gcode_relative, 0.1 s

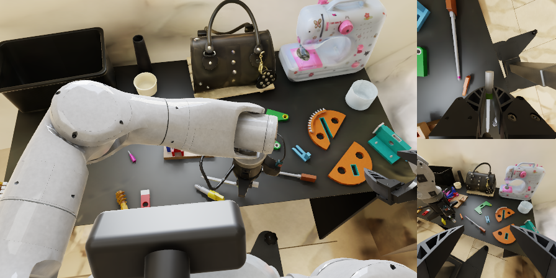R 254 -409 276, 75 31 -59, 37 -93 -2, 89. L 328 -150 59, -2 -5 -100, -96 29 0, 14. Camera 0 -27 856, 51 -4 -86, -7 -100 0

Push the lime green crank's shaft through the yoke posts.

T2 G91 G1 X0.5 Y1.1 Z0.3 A0.0 B0.0 C0.0 S0.0
